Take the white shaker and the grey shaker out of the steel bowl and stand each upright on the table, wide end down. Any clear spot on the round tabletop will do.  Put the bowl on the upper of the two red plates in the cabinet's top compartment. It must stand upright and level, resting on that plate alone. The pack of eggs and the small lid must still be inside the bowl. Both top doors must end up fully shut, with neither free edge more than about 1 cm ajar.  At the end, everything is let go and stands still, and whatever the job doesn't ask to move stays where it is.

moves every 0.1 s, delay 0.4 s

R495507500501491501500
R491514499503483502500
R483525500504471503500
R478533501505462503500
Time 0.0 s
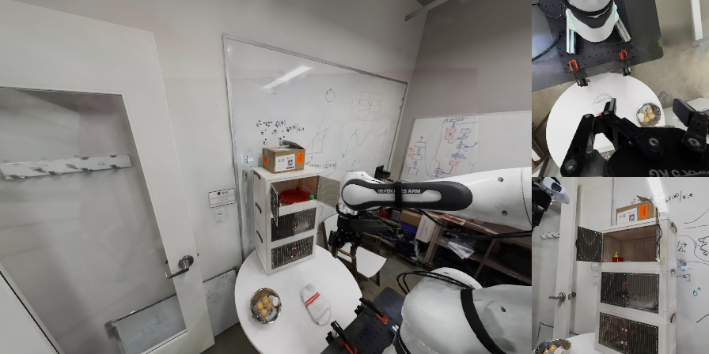C519 R578630366489596474405482474087e637543279

R474541503504456502500
R472545506503453501500
R469549509501452500500
R468551512500452500500
R465554516498452499500
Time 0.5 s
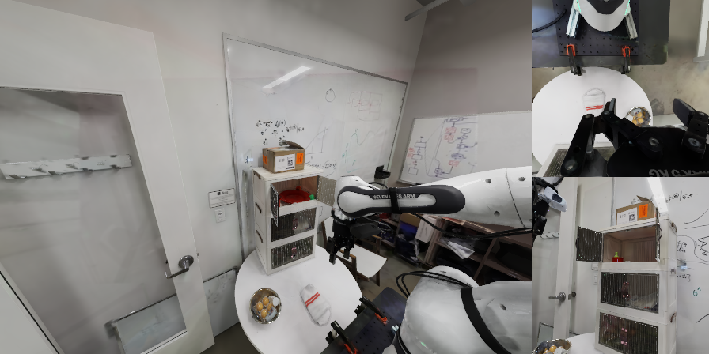C519 R572637366493597476419480444087e637541286

R462555521496452499500
R459557525494452498500
R456560529493452497500
R455564532492452497500
R453567534491452497500
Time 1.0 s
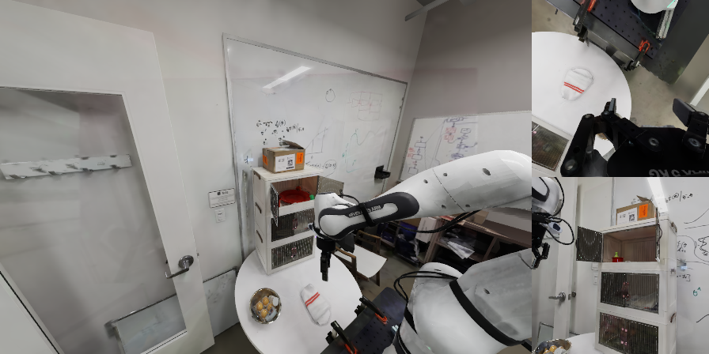C519 R562654367504597477459480411087e629534303

R451570536489452497500
R450571538488453497500
R449573540487454498462
R449574542486454499462
R450574542484454500460
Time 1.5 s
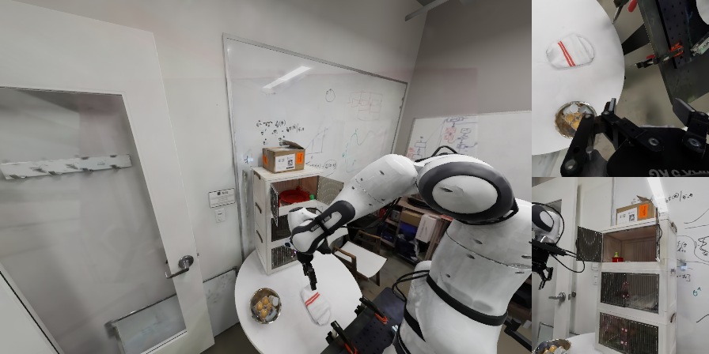C519 R546677374521595476520472406087e599536331

R452574543483455500469
R455572543482455501479
R456570545481456502488
R459568545480457503500
R460567546479458505500
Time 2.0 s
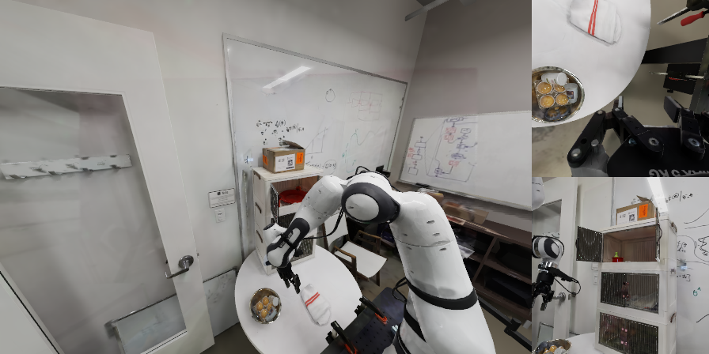C519 R530703385535591477567459438056e572555351

R463566546478459507500
R465565546478459508500
R469562545478460510500
R471560544477461512500
R475556541478463514500
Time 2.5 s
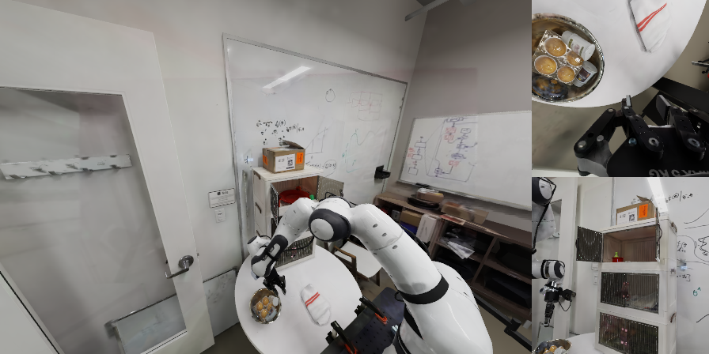C519 R516727397544587479588454492044e558584364

R479552540478465515500
R484542534482471514500
R488533529485477512500
R491520520491485508500
R493510514495492505500
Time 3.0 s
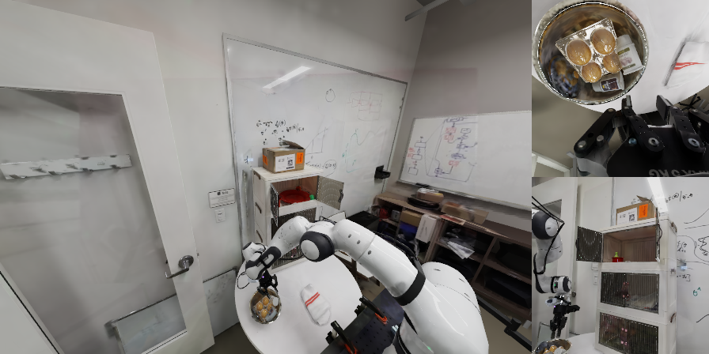C519 R508748410543587476584472547044e556613371

R494503509498496503500
R495498506498497502500
R497496505
R498496504
R499497504
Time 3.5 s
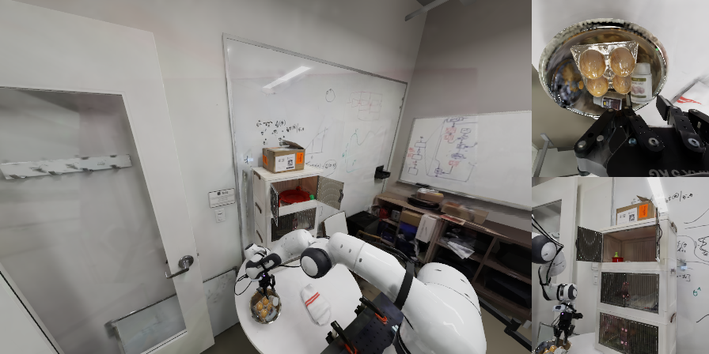C519 R505757415539588473576486564044e558631371

R500499503
hold
hold
hold
hold
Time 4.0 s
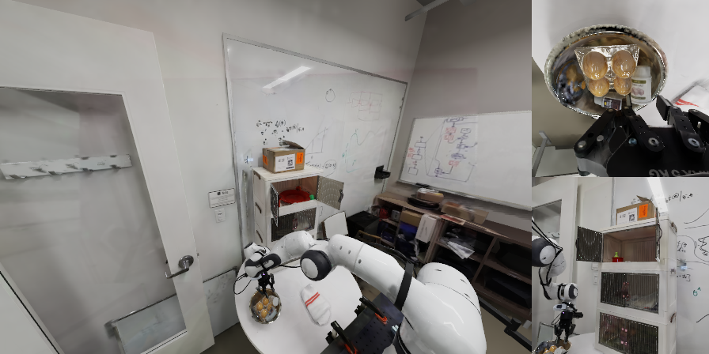C519 R504756417539588473574488566044e558633370

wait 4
R505508497
R510517495500500499500
R513524493
R514528492
R512528494
R511526495
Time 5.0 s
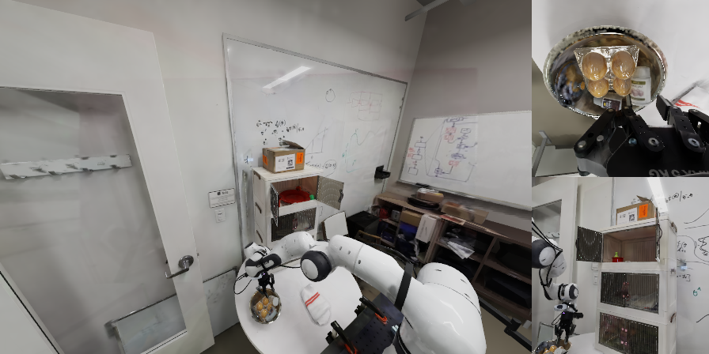C519 R505757416539588472574488566044e559635370

R507519498
R504512499e506502505
R503510500e506501505
R502510498
R503510497501502500460
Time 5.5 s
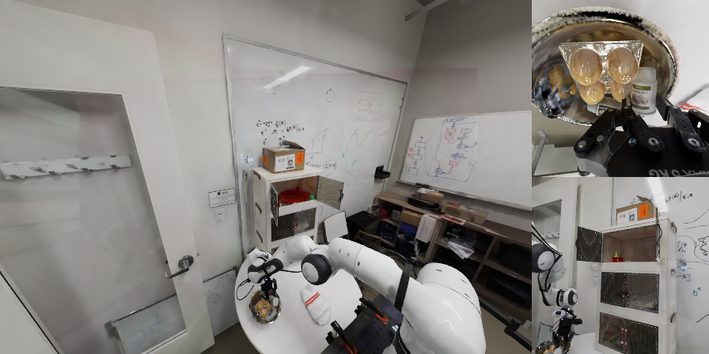C519 R509765413540587471574488566044e560638370

R503509496502502500460
R503509496502501500460e504501503
R502509496501501500460
R502508496501501501460
R503508497500501501460
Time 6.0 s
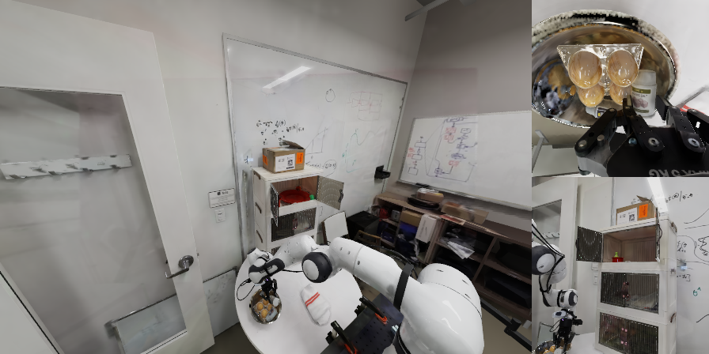C519 R510765414540588472573488567040e561638371

R503508496
R503508496
R502508496
R502508496
R502508496
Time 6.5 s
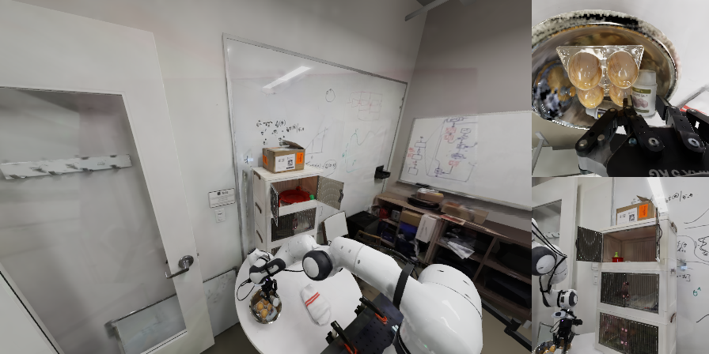C519 R509766414539588473574488566040e562638372

R502508496
R499500499
R496491502
R494476504
R493461506
R497450505505505496490
R503444502508509493490
R513447497515515488490
R523453493521520483490
R534461490526523480490e497431504
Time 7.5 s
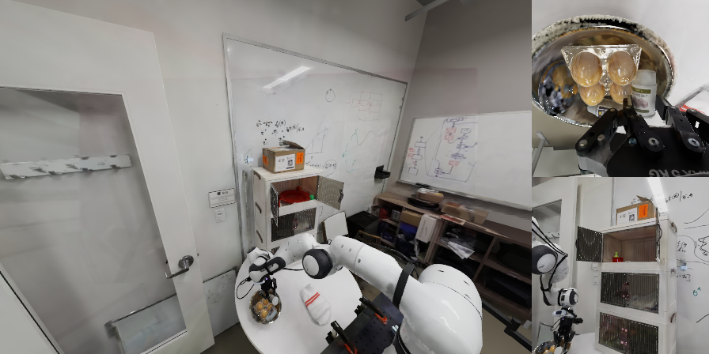C519 R508761416538588473575487565040e561634373

R541466488529525478490e493437497
R546471485531525478490
R548473483533524478490
R551476481535523479490
R553478479536523479490
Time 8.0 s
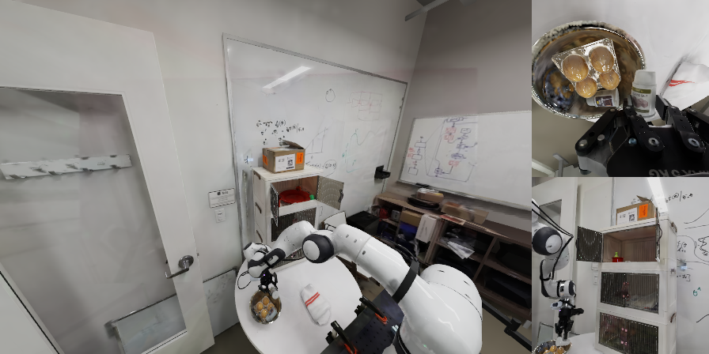C519 R512749415548586483584461539040e560618375

R555482477536522480490
R557485476537522481490
R560489475538521482490
R561492474538521482490
R562497472539520483490
